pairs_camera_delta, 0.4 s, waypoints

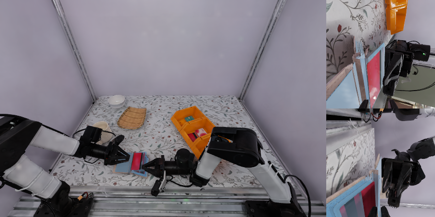R -80 260 627, -99 4 10, -9 -77 -63, 3. L -166 224 647, 96 26 12, 28 -73 -63, 21. Camera 666, -1 -77 -64

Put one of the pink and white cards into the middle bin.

R: grip=-3 | L: position x=+2 y=+7 z=+8 rotation rx=-0.5 ry=-2.4 rz=+0.5 grip=+1
